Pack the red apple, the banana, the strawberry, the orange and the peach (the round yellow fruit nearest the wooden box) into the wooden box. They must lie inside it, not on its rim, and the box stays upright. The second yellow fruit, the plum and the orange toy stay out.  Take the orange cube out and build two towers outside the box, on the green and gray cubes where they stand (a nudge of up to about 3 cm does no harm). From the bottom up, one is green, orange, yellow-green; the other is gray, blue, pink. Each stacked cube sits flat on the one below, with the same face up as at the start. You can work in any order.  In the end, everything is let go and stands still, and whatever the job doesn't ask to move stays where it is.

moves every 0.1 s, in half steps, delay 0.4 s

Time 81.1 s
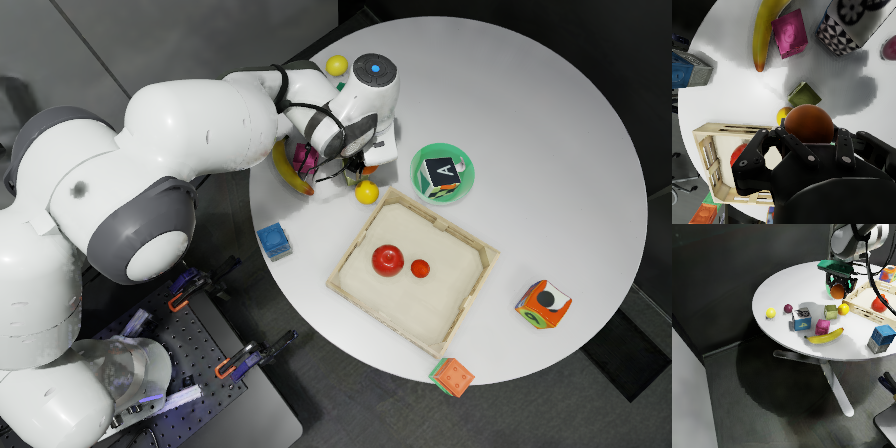C573 R516740360500600500551500586069e437613294

R551502433
R542502446
R544502443
R548504441
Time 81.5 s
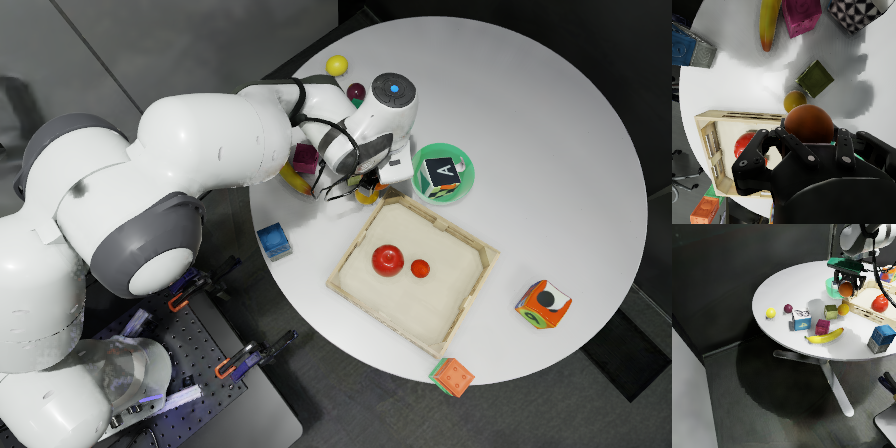C573 R522741351500600499551501586069e440612291

R554504435
R545504449
R549506446
R553508444
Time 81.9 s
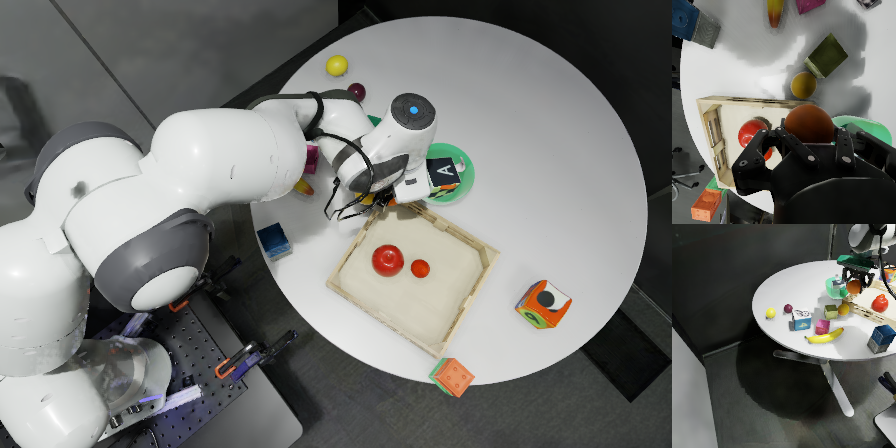C573 R530741340499600499551501586069e443612287

R562508438
R552510453
R559512450
R562514448
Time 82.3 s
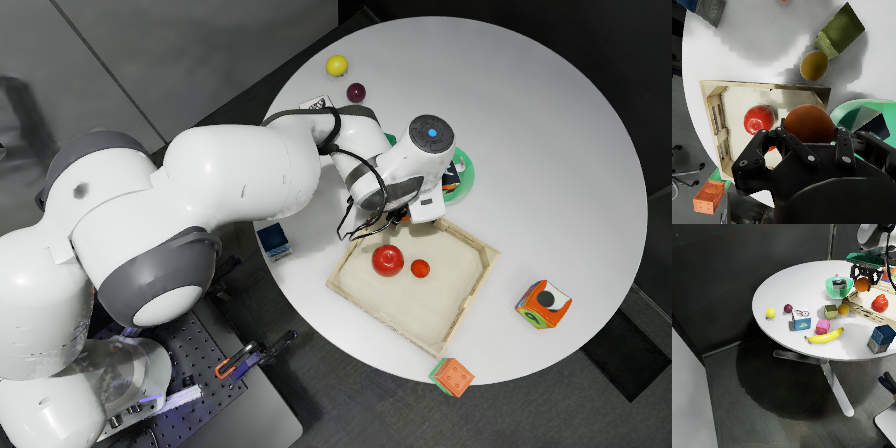C573 R535741332499600499551501586069e446612284

R570516441
R558516455
R559520450
R561522447
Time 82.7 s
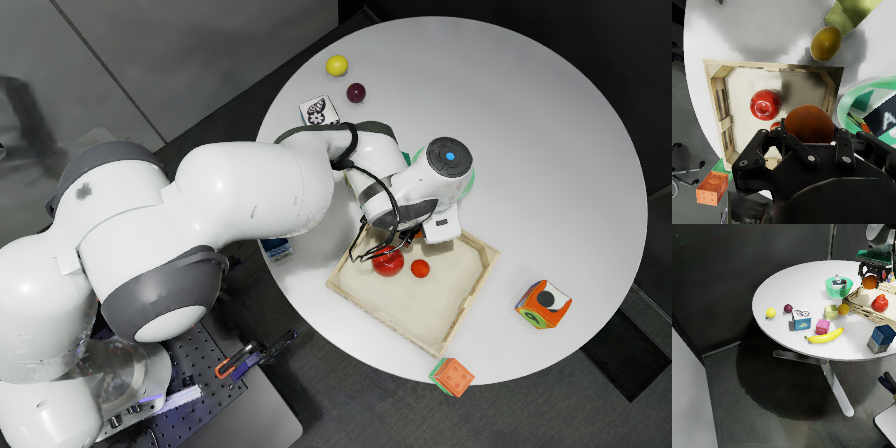C573 R542740321500600500551500586069e448613280

R565524445
R571532440
R575540437
R566542451
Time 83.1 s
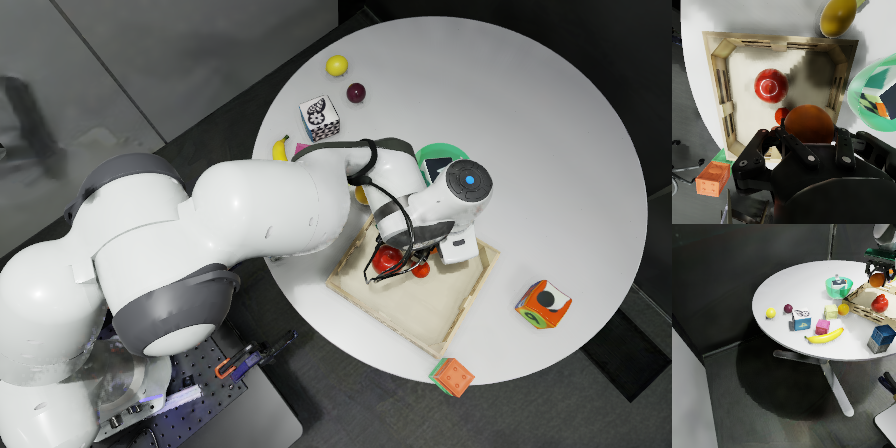C573 R550741313501600500551500586069e452615278

R561556457
R555566465
R545558480
R538562490
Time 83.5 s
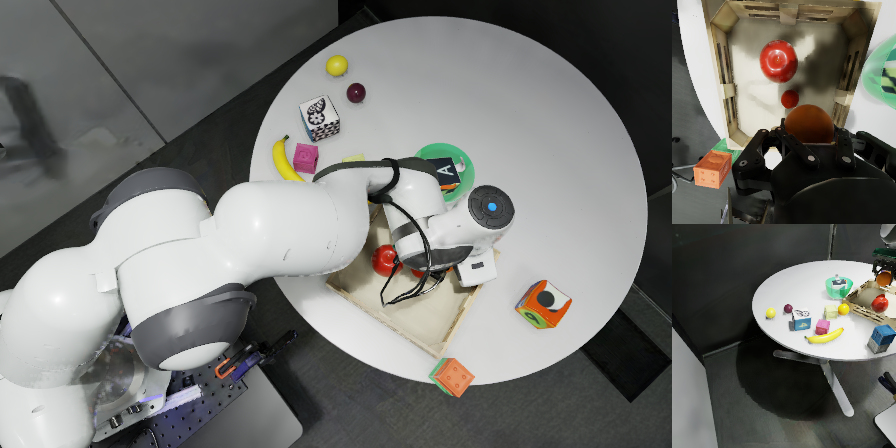C573 R558744303501600500551500586069e456619275

R533562498
R527554504
R523552506
R520548506
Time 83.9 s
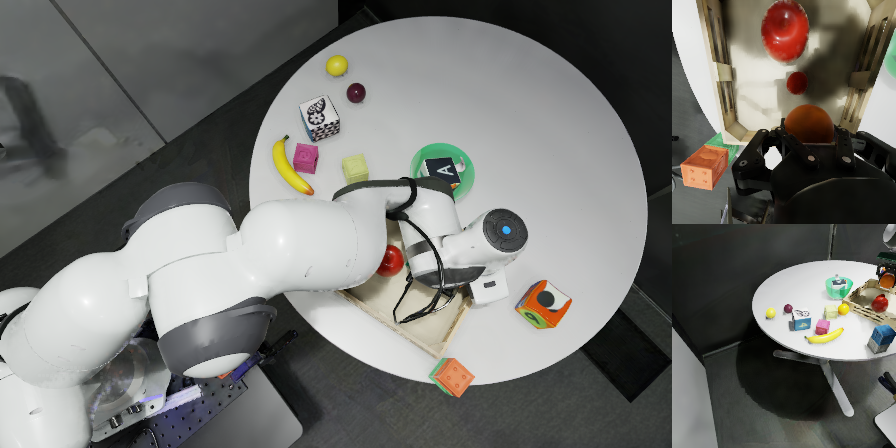C573 R563750296500600499551500586069e461625273

R518544505
R518534505
R518530505
R518530505
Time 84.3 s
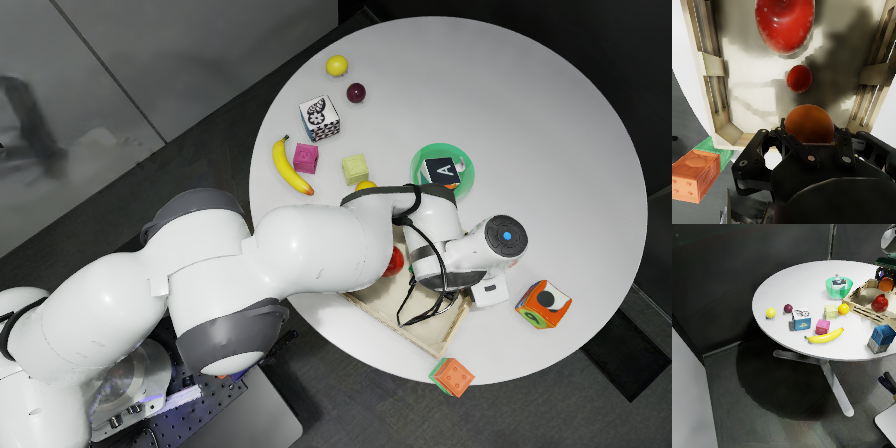C573 R565757296499600499551501586069e464630274

R517528507
R511524505
R505520503
R502518504
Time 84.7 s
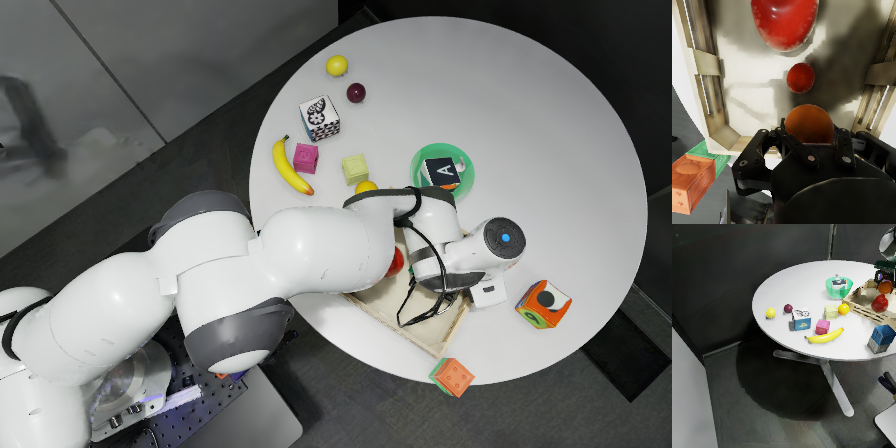C573 R565760295499600498551502586069e465633274

R502516504
R501516503
R502514501
R503514502
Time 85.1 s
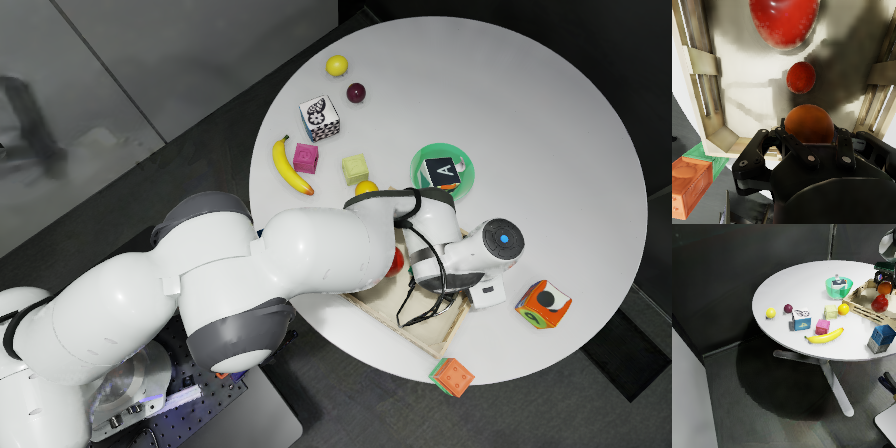C573 R565761295499600498551502586069e465634274

R503514502
R503514502
R503512502
R504510501
R504506501
R504502501
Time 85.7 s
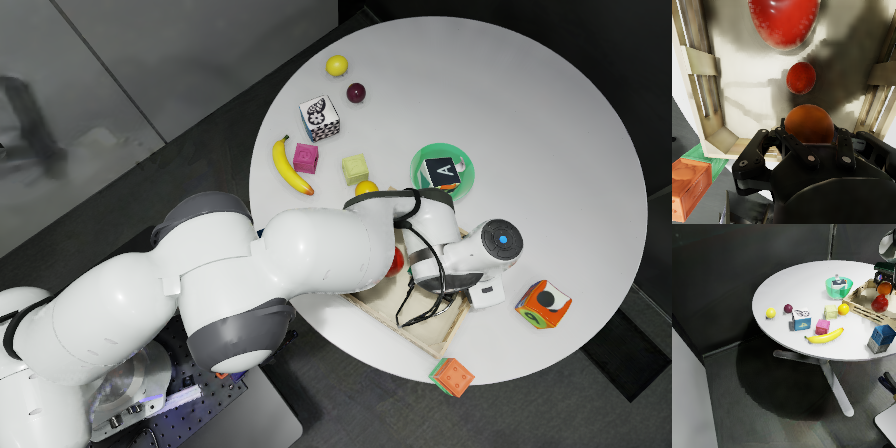C573 R565762296499600499551501586069e465634274

R504500501
R506498502
R504498501
hold
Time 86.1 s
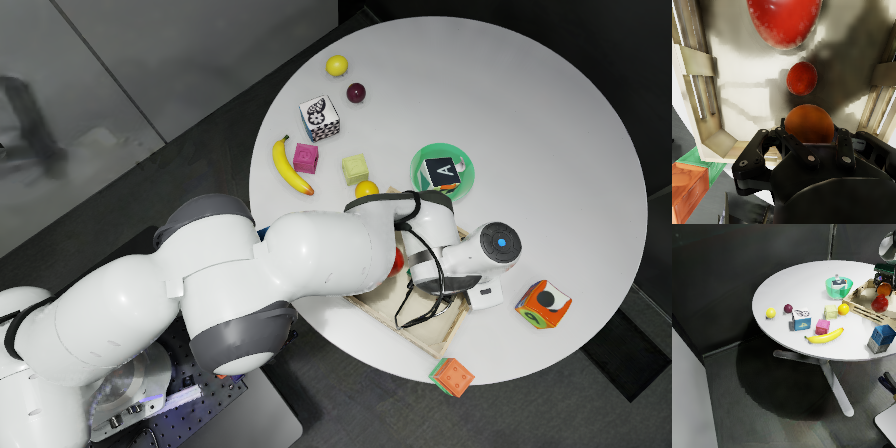C573 R565763296499600500551501586069e466635273

hold
hold
hold
hold
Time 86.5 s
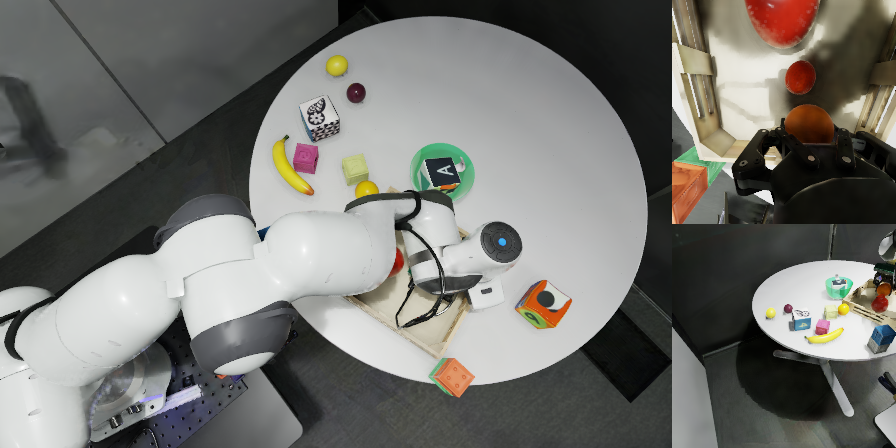C573 R565763296500600500551500586069e466635273

R498500499500500500520
R498498499500500500520
R498498499500500500520
R498498499500500500512
hold
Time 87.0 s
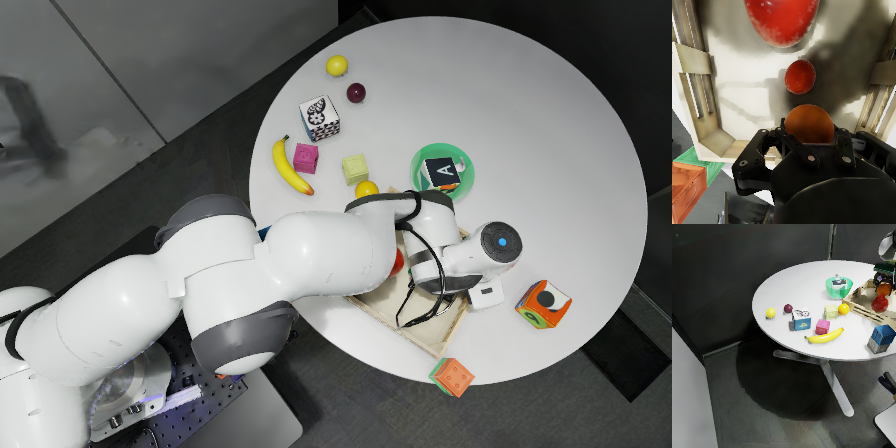C573 R565763296500600500551500586069e466635274

hold
hold
hold
hold
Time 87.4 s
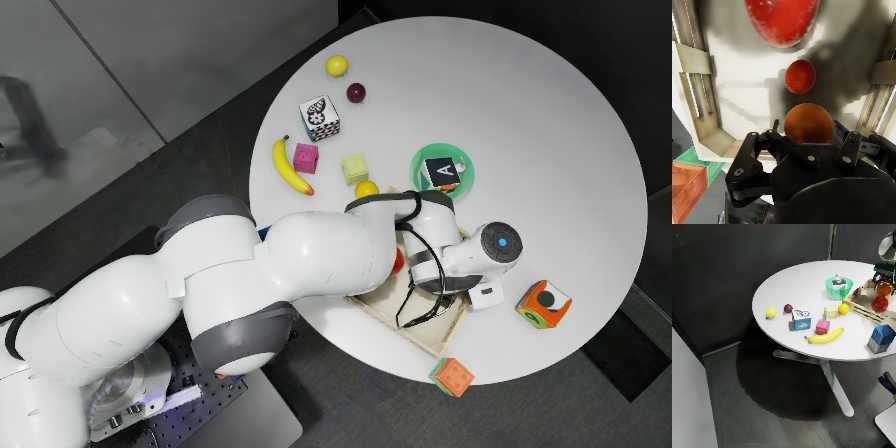C573 R565763296500600500551500586089e466635273

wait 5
R488486499
R480474498
R478446500
R478420500498502499500
R464406521497506501494
R444404539498512503494
R427424556496516502500
R418446562496516502500
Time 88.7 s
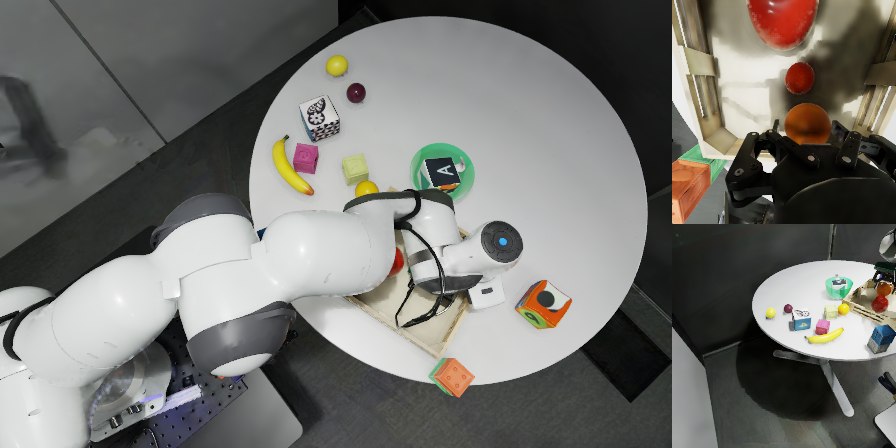C573 R565761296500600500551500586089e465634273

R414464562493518503500
R435480538494514501500
R440486534494516501500
R443488536496516499500
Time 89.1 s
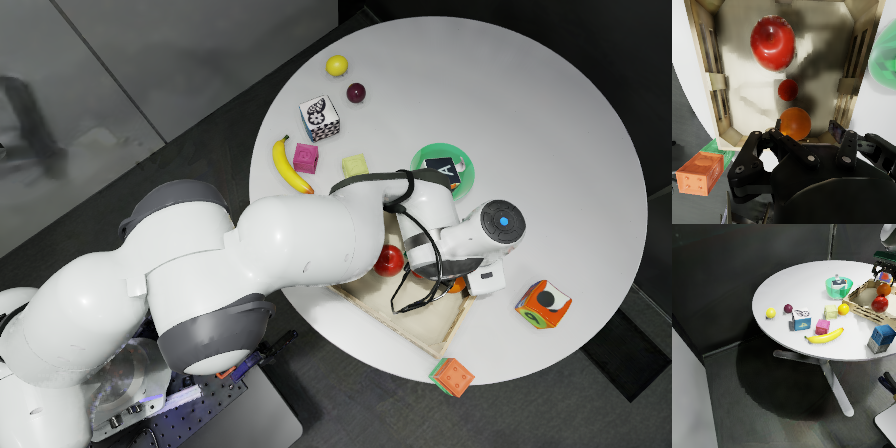C573 R561747303500600502554498584083e460623274

R439488546495518497500
R452488535495516497500
R449488542495516497500
R448486544495516497500
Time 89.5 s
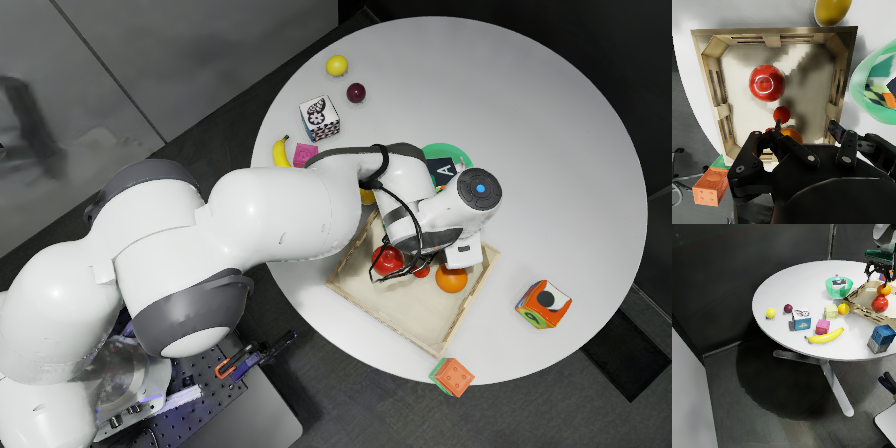C573 R551744313498600501557500582083e454618278

R443486551496518495500
R455488537496514495500
R453488540498516496500
R450488544498516496500
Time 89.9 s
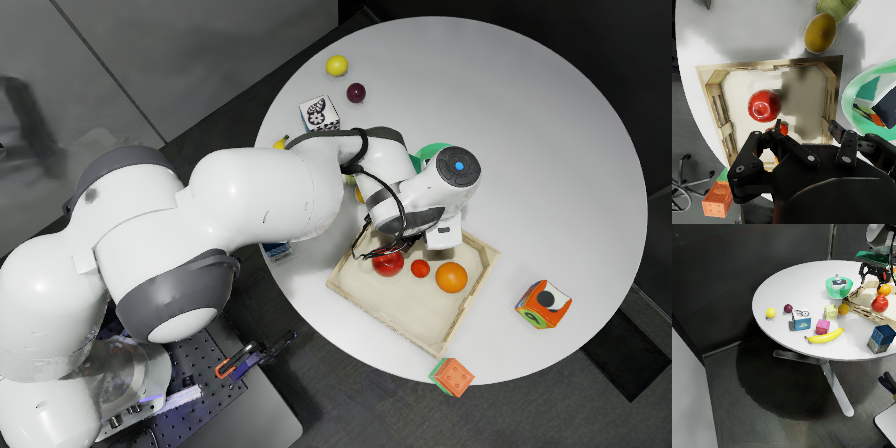C573 R543743322498600501561501579083e450615281

R448488547498518496500
R441490557498518496500
R439492560498518496500
R451494546498516496500
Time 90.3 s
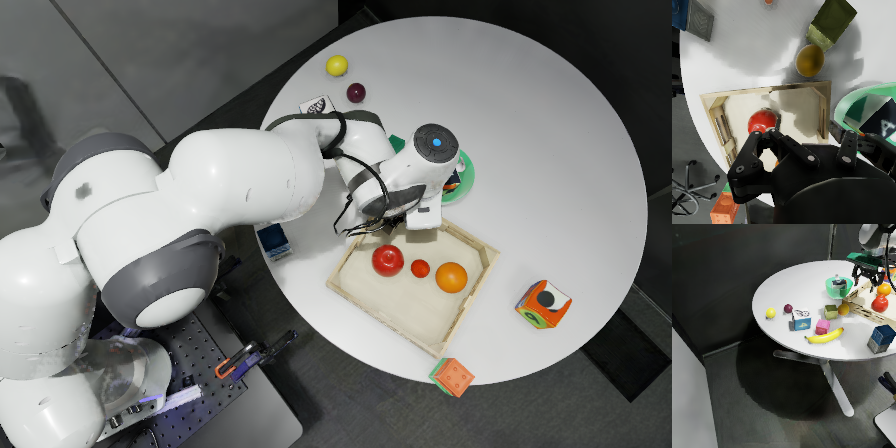C573 R535742331498600500565501576083e446613284

R459500538498516496500
R468502529498516496500
R474504523498516496500
R483502515498514496500
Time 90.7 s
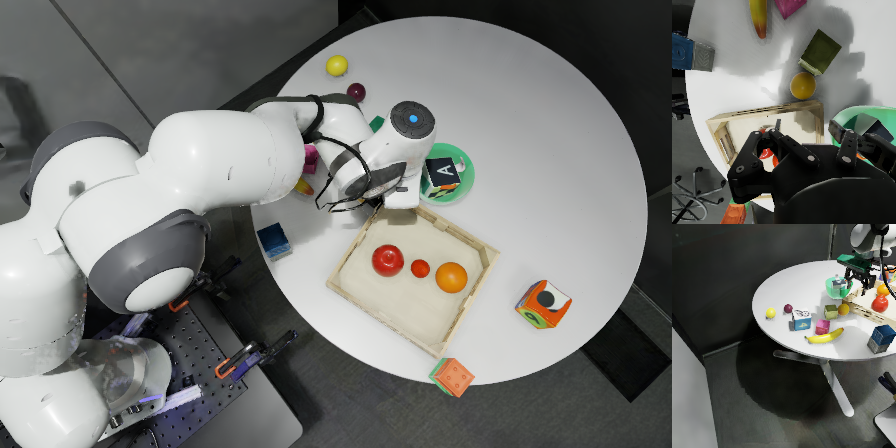C573 R526742341498600501569501573083e442612287

R488504511498512496500
R492508509498512496500
R494510508498512496500
R494512508499512494500
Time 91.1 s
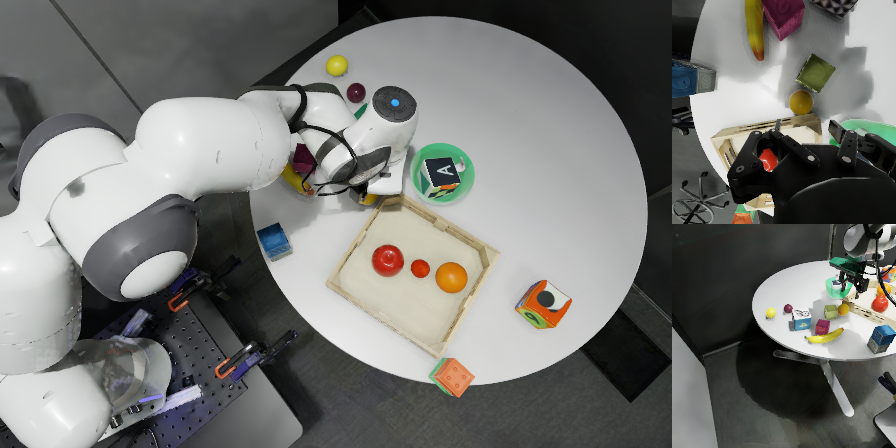C573 R520742347497600500572502570083e439611290

R497512508499510494500
R501518506498510496500
R502520504498510496500
R505524503498510496500
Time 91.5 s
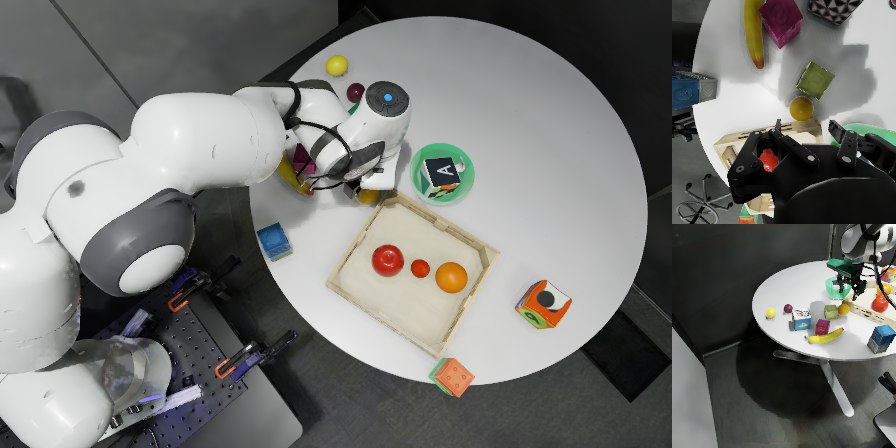C573 R518743349497600500573502568083e438611291

R508520503499508494500
R509516501499508494500
R509510501499508494500
R509508501498508496500
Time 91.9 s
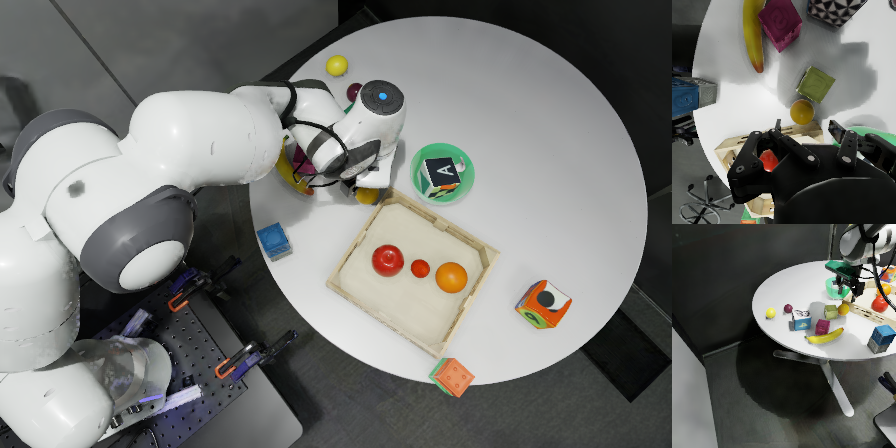C573 R516744350497600500574502567083e438611292

R509506501498508496500
R510506500498508496500
R509506501499506497500
R506506502
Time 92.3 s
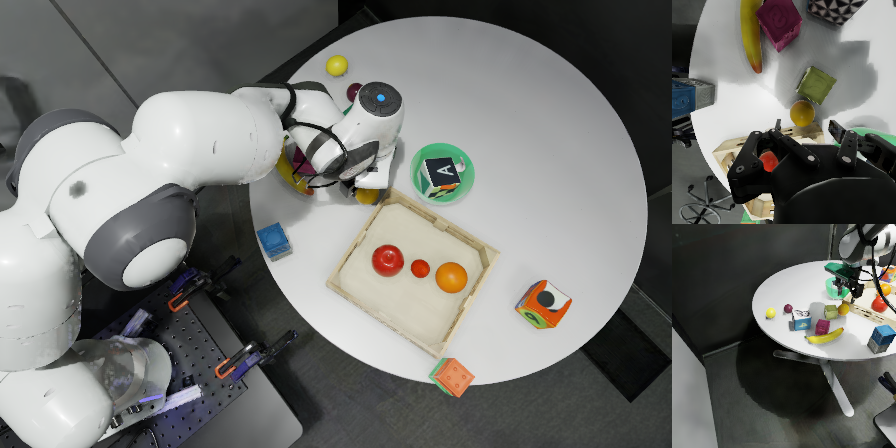C573 R516746350498600500574502567083e438612292

R503504502
R503502502
hold
R502498504
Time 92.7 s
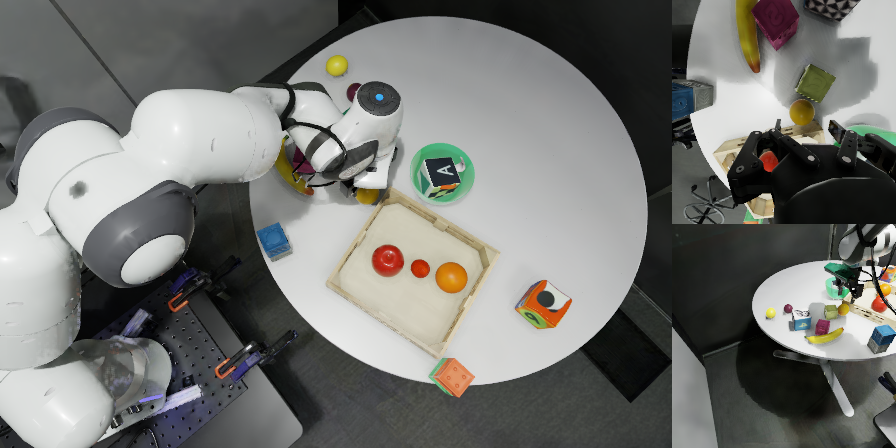C573 R517746350499600499576501565083e438613293

R499498504
hold
hold
hold
hold
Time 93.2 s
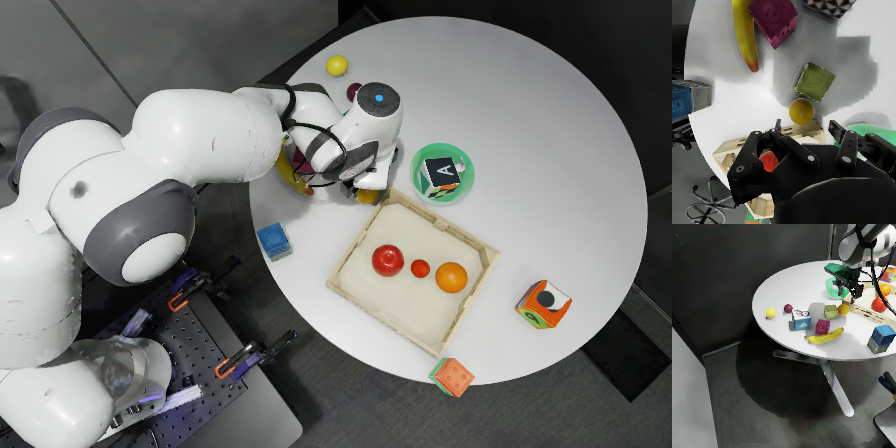C573 R517746350500600499577501564083e438613293

R506520509
R513538514
R513560514
R511576512
R508578510
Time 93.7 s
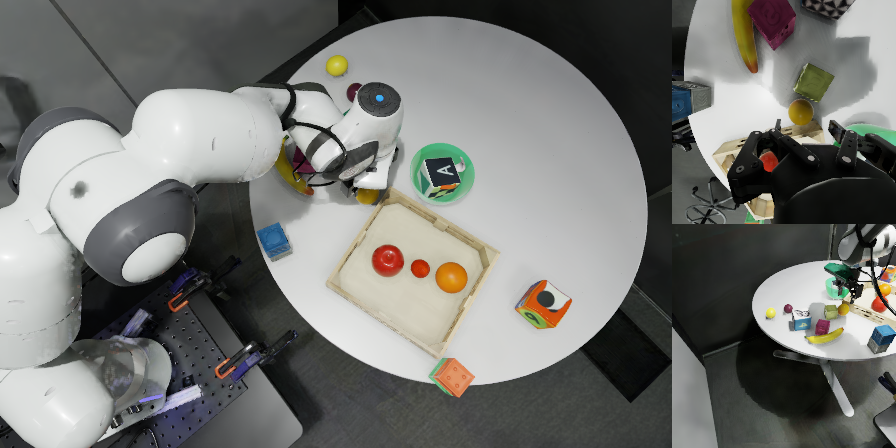C573 R517746350500600499577501564083e438613294

R506574509
R506560509
R506550509
R507536507
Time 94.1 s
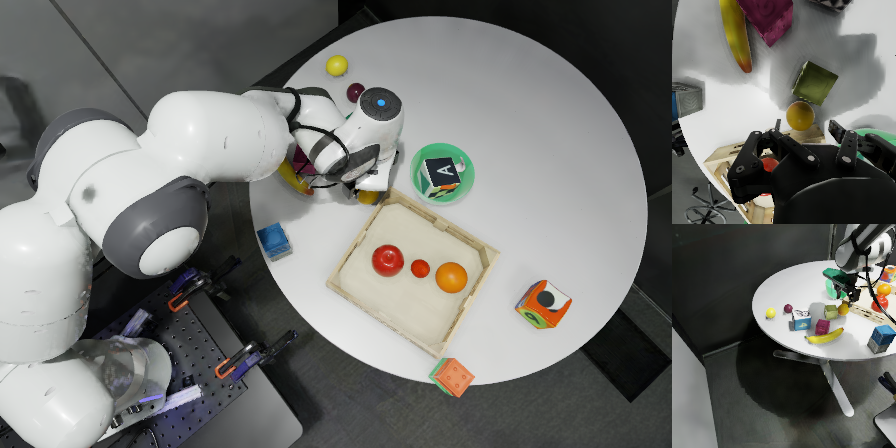C573 R518754351499600498577501563083e440618296

R505528506
R498512499
R493500493
R492494494
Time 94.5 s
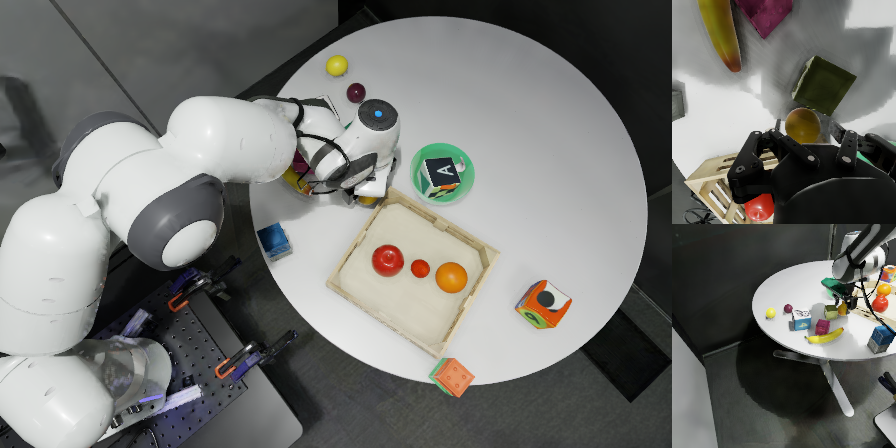C573 R518763351500600498577502563083e442624299

R490492493
R490492493503498502460
R490492493503498502460
R490492493503498502460
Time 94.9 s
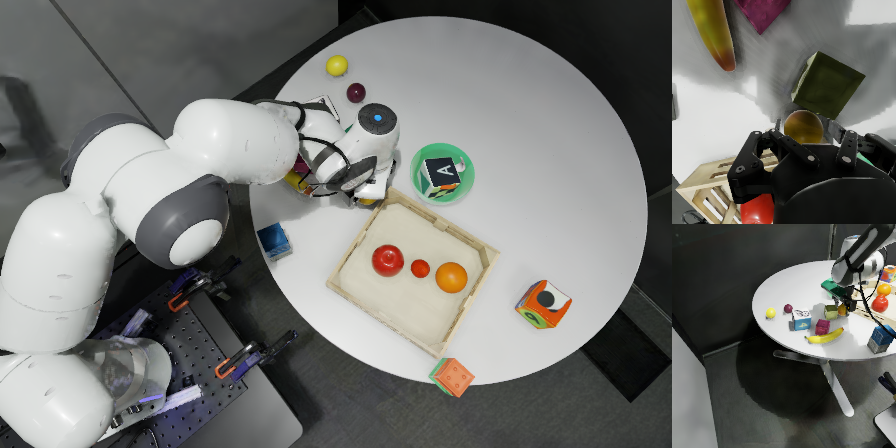C573 R519766351500600498577501563083e443626300

R490492493503498502460
R490492493503498502460
R490494493502498501460
R491494496502498501460
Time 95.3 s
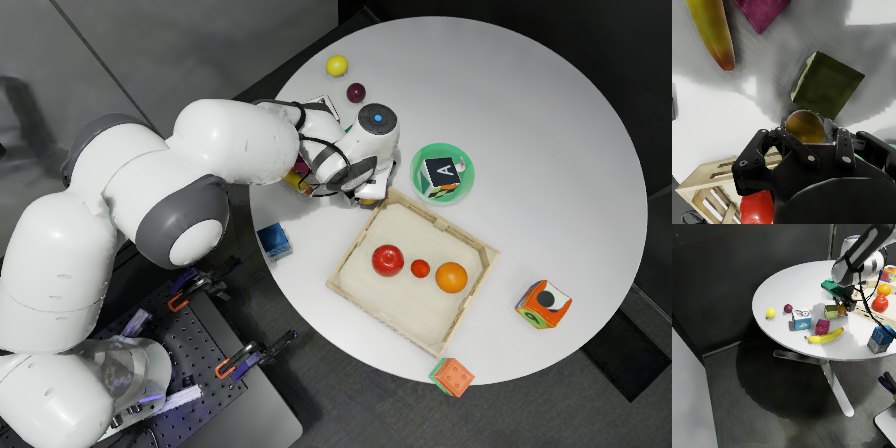C573 R519766352500600498578501563064e443626300

R494494498500498500460
R497496501
hold
hold
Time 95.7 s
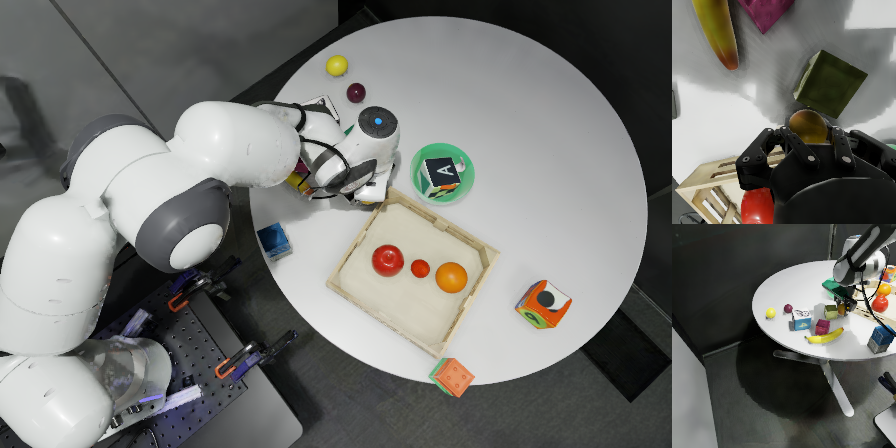C573 R518766351499600499577501564056e443625299

hold
hold
hold
hold
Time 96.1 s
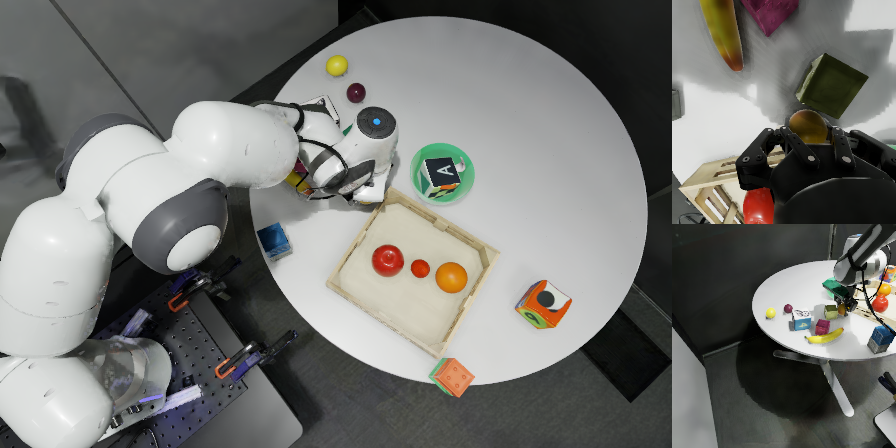C573 R517765351499600499577501564056e443624298

hold
R495488494
R486472488
R487442486
R489416488498496499490
R497390483498482499490
R501376477497470501490
R508390467496460502490
R514408459496454502490
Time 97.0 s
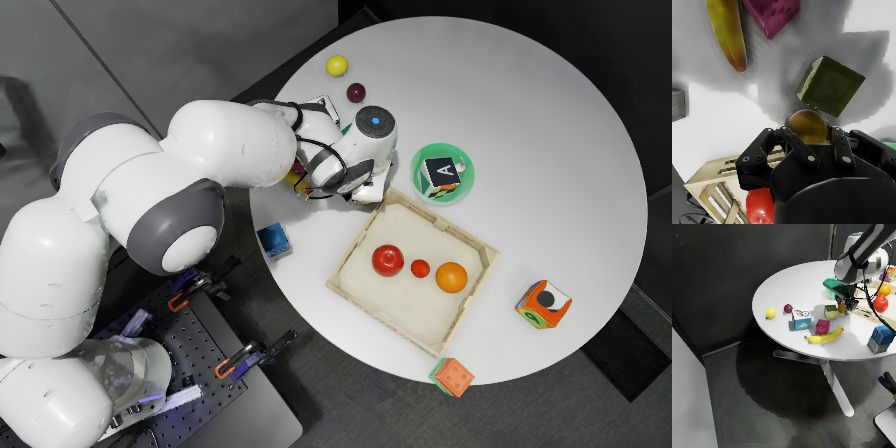C573 R517762351499600500577500564056e442621297

R520440453496450502490
R526464452496448502490
R526486455496446502490
R527496461496446502490
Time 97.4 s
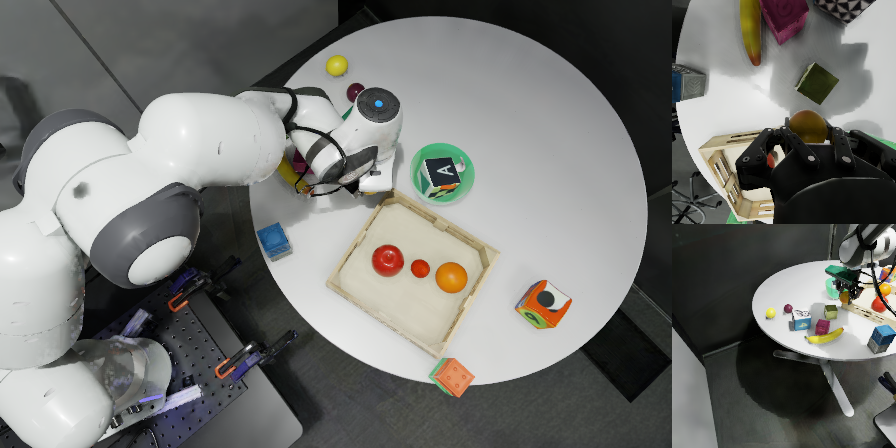C573 R518746350501600501566499575056e439613292

R529504462496446502490
R531508466496446502490
R536514466496446502490
R540520467496446502490
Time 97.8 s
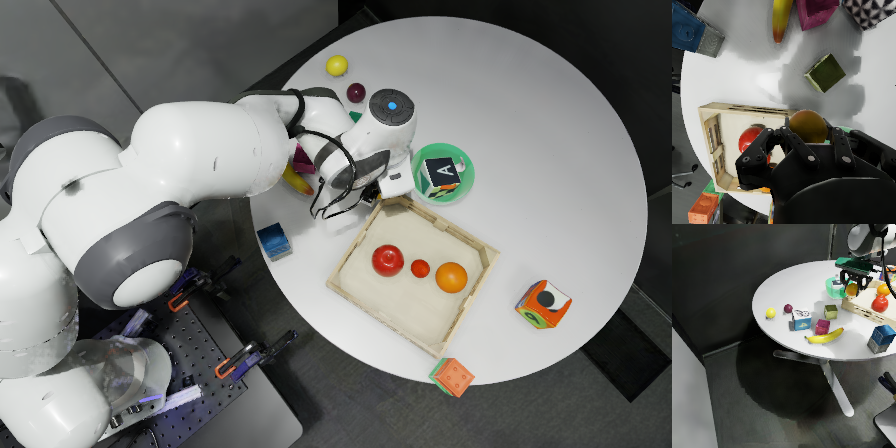C573 R523740344501600501544499590056e439609287

R543526469496446502490
R548532470497448501490
R551538472497448501490
R553540473499448502490
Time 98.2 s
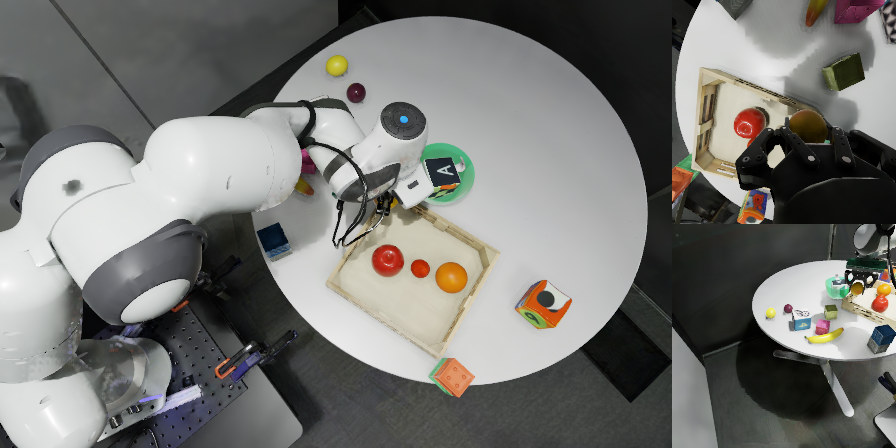C573 R527741338501600500518500598056e443610284

R556544478500446500490
R559546478500446500490
R560552480498446499490
R561556482498446499490
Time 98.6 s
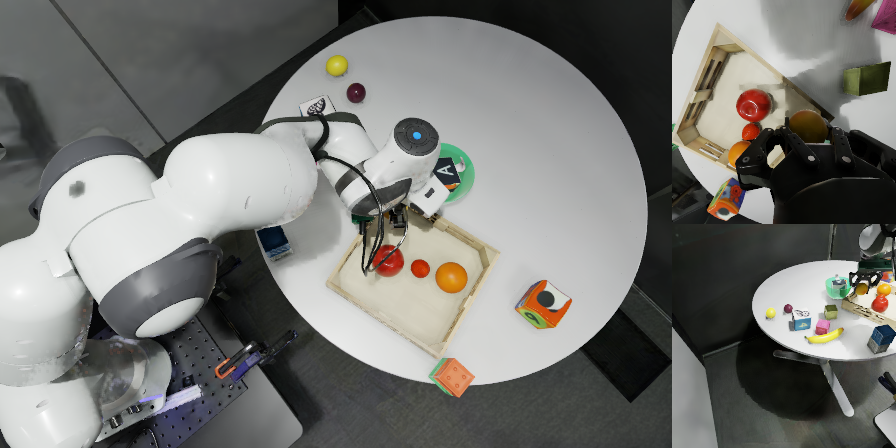C573 R531744332500600500491500600056e447612281

R558560487498450499490
R553562490499454497490
R545554495501466498490
R537550499501474498490
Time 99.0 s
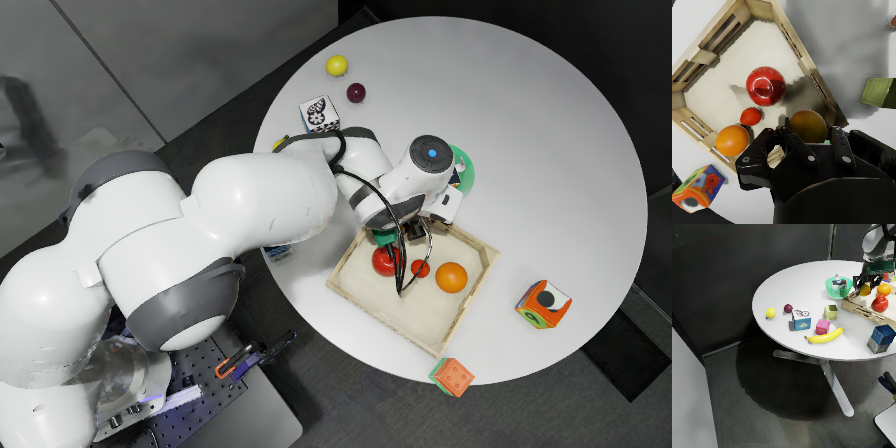C573 R536748328499600500467500594056e451615279

R530544502500480500490
R527538504498482499490
R524530504499488497490
R519528504499492497490
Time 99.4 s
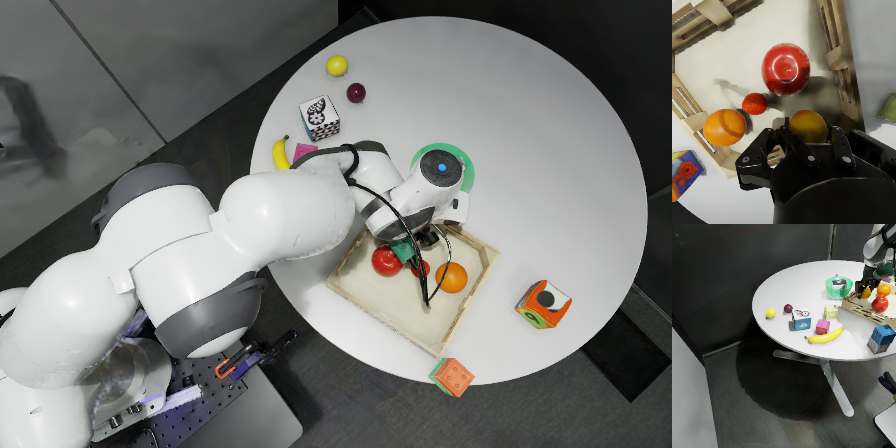C573 R541756325500600500444500583056e457622277

R518528503
R519526501
R513522499
R508516496
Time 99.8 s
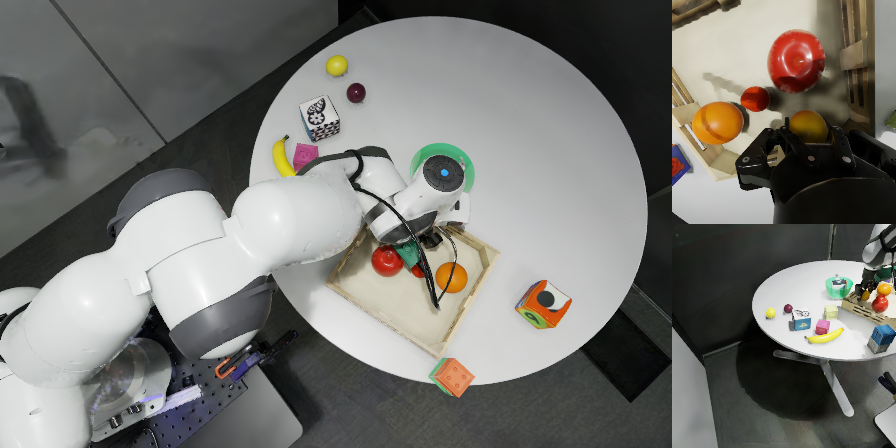C573 R543760325500600500438500578056e459625277

R506514495
R506512495
R506512495
R505512496
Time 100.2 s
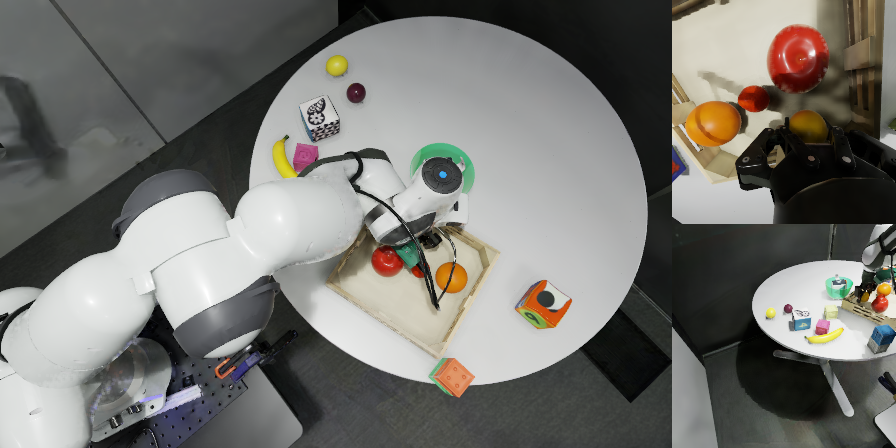C573 R543762325500600500437500577056e460626278

R505510496
R505510496
R504508498
R503504499
hold
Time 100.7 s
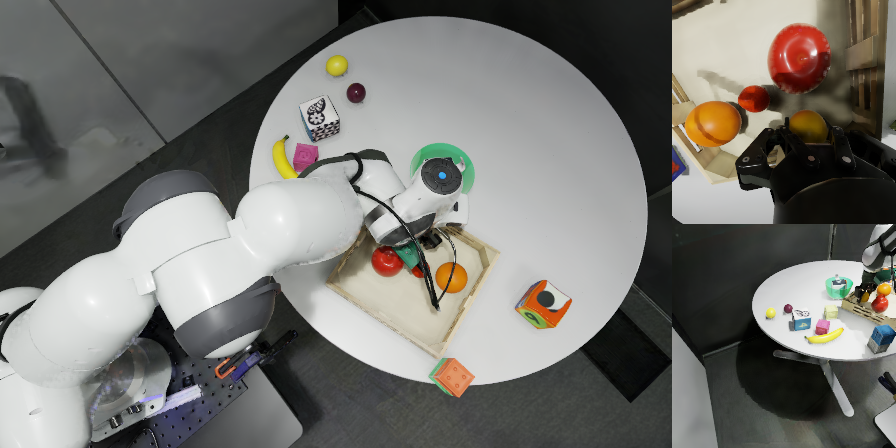C573 R543762324500600500436500577056e460626277

R502498504
R503498502
R503498502
hold
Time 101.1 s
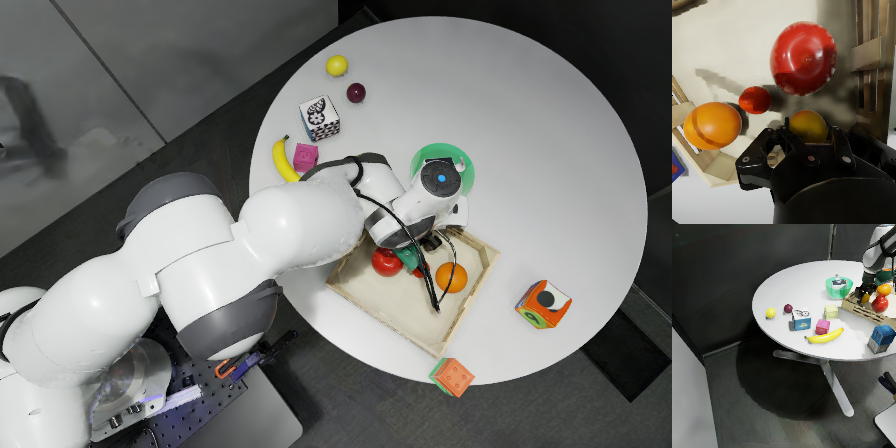C573 R543764324500600500436501577056e461627277

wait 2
R500502500499500502522
R498502499499498502522
R498502499499498502522
R498500499499498502513
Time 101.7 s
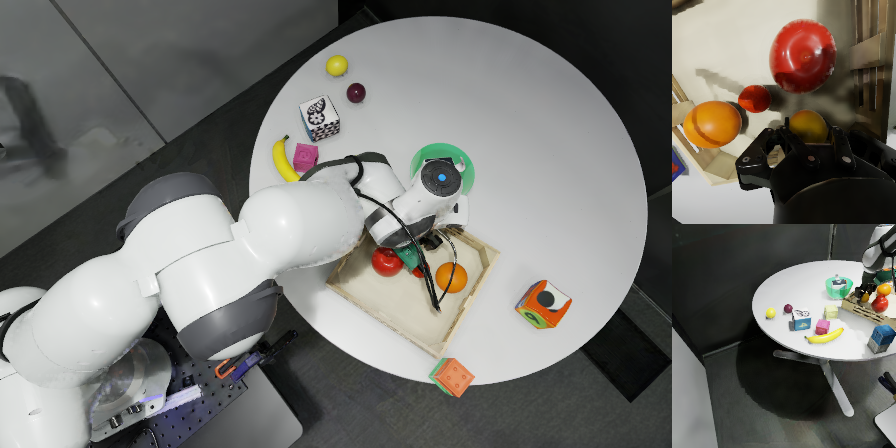C573 R543763324501600500436501577056e461627277

hold
hold
hold
hold
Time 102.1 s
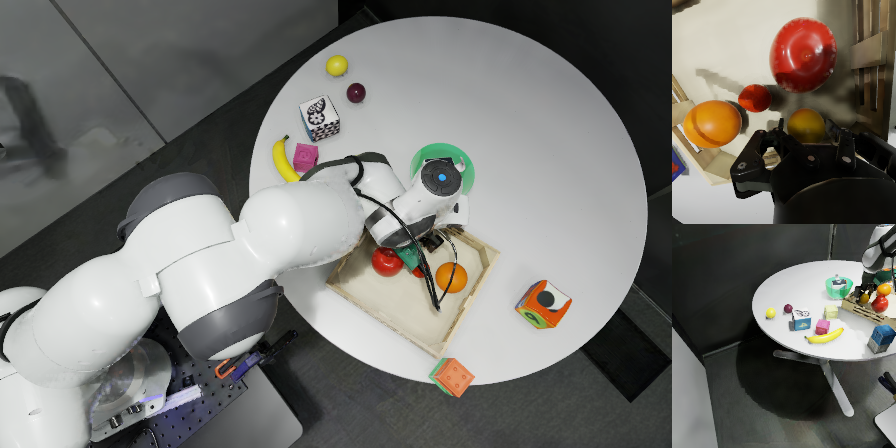C573 R544764324501600500436501577076e461627277

hold
hold
hold
hold
